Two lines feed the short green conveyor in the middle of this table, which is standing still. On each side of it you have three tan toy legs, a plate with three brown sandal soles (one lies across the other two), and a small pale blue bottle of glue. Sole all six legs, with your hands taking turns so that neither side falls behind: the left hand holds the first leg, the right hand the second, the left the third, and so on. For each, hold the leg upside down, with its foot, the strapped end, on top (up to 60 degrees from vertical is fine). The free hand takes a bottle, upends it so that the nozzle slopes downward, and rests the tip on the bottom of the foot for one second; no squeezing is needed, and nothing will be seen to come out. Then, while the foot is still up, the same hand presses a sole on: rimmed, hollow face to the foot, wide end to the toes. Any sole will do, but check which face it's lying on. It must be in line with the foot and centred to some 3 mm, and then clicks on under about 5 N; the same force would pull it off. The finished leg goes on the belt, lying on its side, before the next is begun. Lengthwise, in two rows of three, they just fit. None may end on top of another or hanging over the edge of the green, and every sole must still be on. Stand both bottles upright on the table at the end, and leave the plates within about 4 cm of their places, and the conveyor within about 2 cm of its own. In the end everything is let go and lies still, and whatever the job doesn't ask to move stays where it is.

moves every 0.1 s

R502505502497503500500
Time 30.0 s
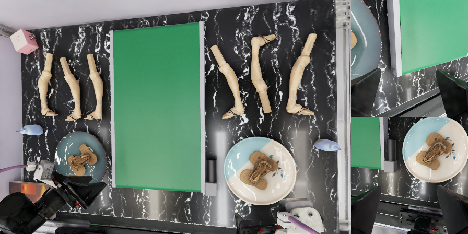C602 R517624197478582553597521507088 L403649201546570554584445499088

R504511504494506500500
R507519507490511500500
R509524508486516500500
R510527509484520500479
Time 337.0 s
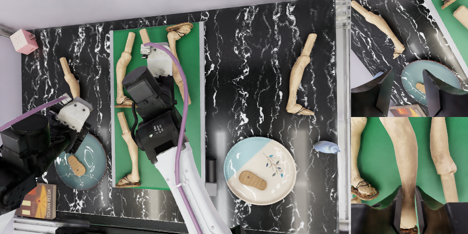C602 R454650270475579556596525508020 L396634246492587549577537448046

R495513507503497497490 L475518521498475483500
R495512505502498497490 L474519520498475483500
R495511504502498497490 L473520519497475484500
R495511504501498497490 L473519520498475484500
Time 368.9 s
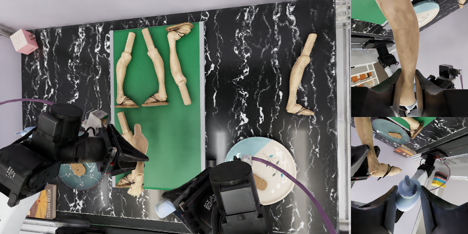C602 R473611205440580504542536416035 L451624223563577492554464577020

R539501498514497483490
R541504499514497482490
R536504498512497484490
R539507500512498483490
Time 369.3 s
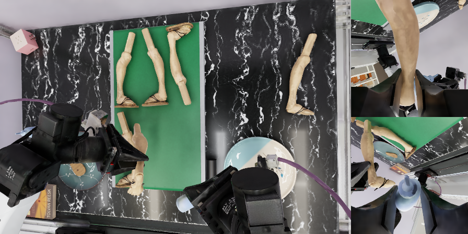C602 R484614208453587514547538420035 L451624223563577492554464576020

R541511500512498482490
R536510500511498484490
R539510504513498483490
R540509507514497481490
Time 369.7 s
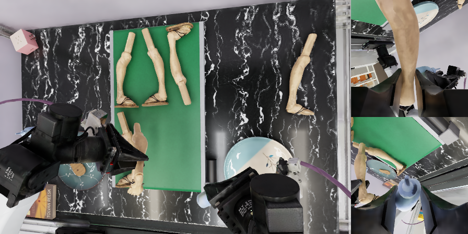C602 R494620208467592520552535422035 L451623223563577492553464576020

R536508507513497483490
R539508509514498482490
R541509510515498481490
R537507509514498483490
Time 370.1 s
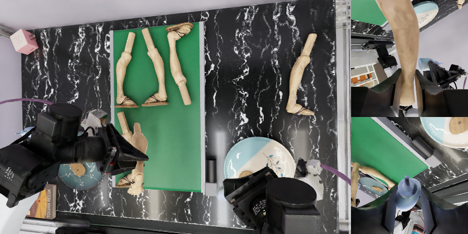C602 R504625210480594527557534425035 L451623223563577493553464576020

R539507511515498481490
R541507514515498480490
R537506513514498482490
R541506515515498481490
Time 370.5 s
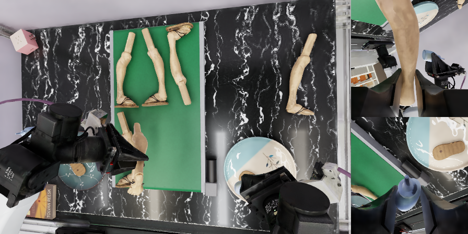C602 R516631212497593536562530428035 L451623223563577493553463576020

R543505516516498479490
R538503515515498481490
R541502517516499480490
R543502519517499479490
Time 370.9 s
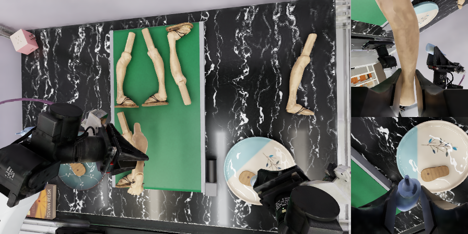C602 R526637214511589545567527431035 L451624224563577492553464576020

R540501518515499480490
R542500519516499479490
R544498522517499478490
R540497520516499480490
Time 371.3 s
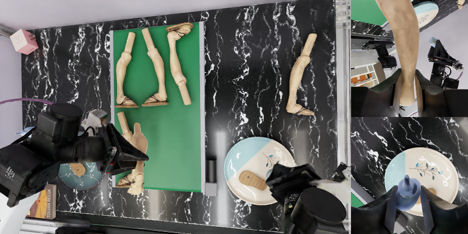C602 R537643216525582552570521432035 L451624224563577492553464576020

R543497520517500478490
R544495523518499477490
R540494521517499479490
R543493522518500477490
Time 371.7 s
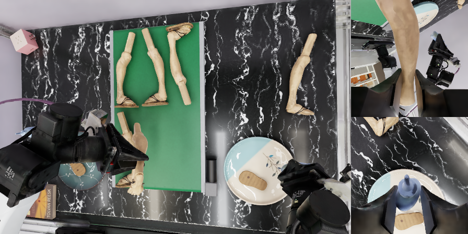C602 R546649217536574557573516433035 L451624224563577492553464576020

R544491525520499476490
R540491524518499478490
R543492524518500477490
R544493527519500476490
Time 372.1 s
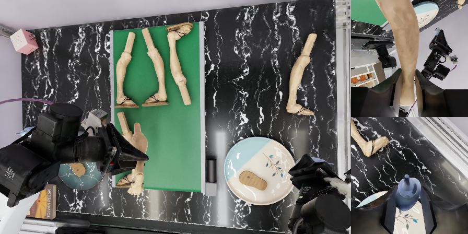C602 R558655220548559565575510435035 L451624224563577492553464576020

R539493524518500478490
R539496522518500477490
R536491524519500478490
R535490524519500478490
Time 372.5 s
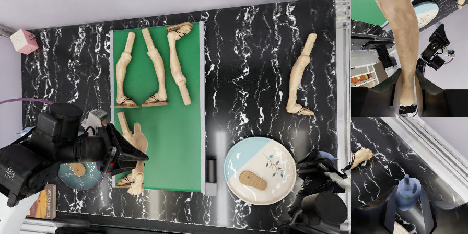C602 R567665222555548568576504436035 L451624224563577492553464576020

R527483521516500482490
R519478520516500484490
R513477518515500487490
R510485513513500489490
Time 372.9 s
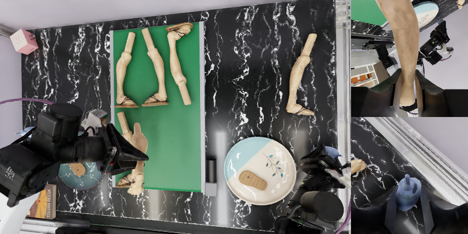C602 R571667225559537572577501436035 L451624224563577492553464576020

R509492509510501491490
R508489508509501492490
R507486509508501493490
R506489507506500494490
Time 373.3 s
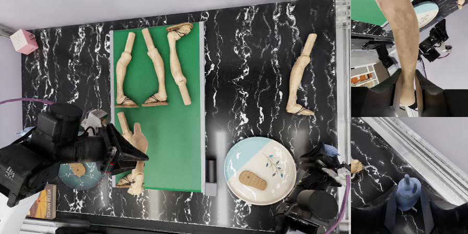C602 R572669226561532573577501436035 L451624224563577492553464576020

R505492506505500495490
R505495505505500495490
R503497505504500496490
R503497504503500496490
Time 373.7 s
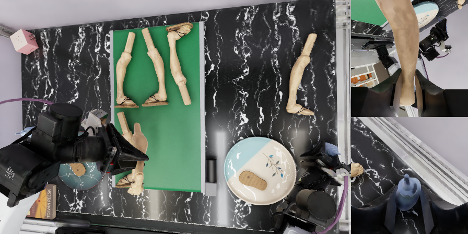C602 R573669227561528574577502436035 L451624224563577492553464576020

R502497502501500497490
R503497501
R502497501
R502498501
R502498501
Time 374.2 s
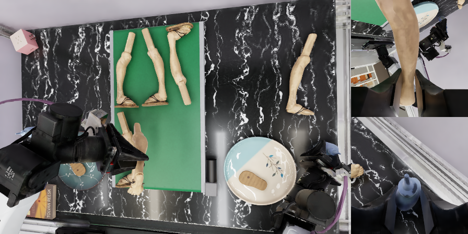C602 R573669227562527574577502436035 L451624224563577492553464576020

R503498501
R502498501
R502498501
R501498501
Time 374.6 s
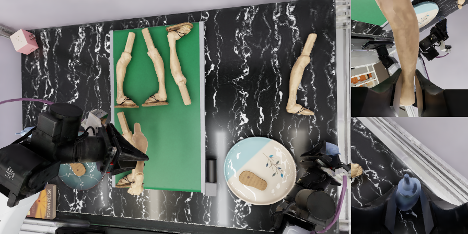C602 R573669227562527574577500436035 L451624224563577492553464576020

R502498501
R501498502
R501498502
R500498502501500500540
R500498502501500500540
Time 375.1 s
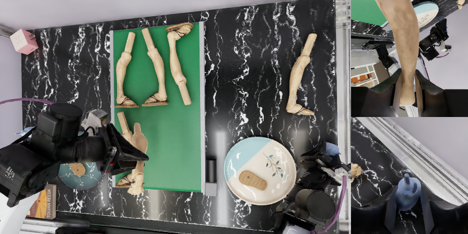C602 R573669227562526574576500436053 L451624224563577492553464576020

R500498502501500500540
R500497502501500500507
R501497502
R501497502
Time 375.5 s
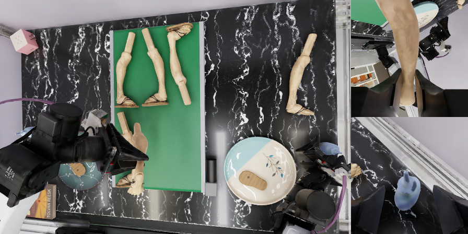C602 R573669227562526574576500435076 L451624224563577492553464576020

R500497502
R500498502
R492493493
R486488484
R477483474500504505500
R470482467498507510500
R470489469495511517500
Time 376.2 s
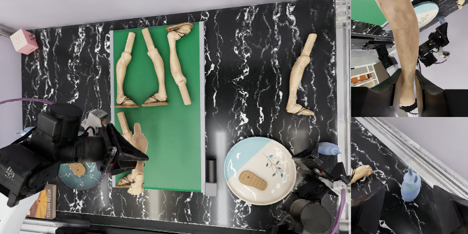C602 R569661224563524574575503434076 L451624224563577492553464576020

R474503469491515522500
R476520467486517526500
R476525469484519527500
R475523469484519527490
